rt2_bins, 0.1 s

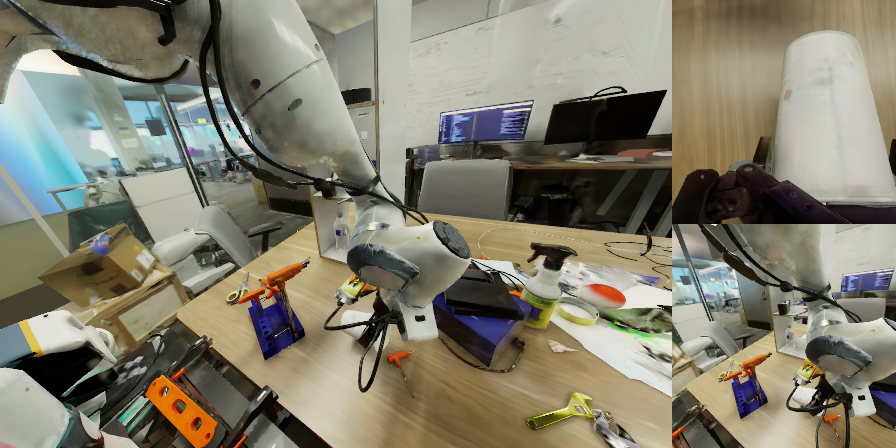R 472 -191 87, 6 45 -89, 100 -4 5, 76. Camera 146 -367 552, 72 55 -42, 56 -82 -10

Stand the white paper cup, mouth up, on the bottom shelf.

0 126 130 136 122 127 133 18
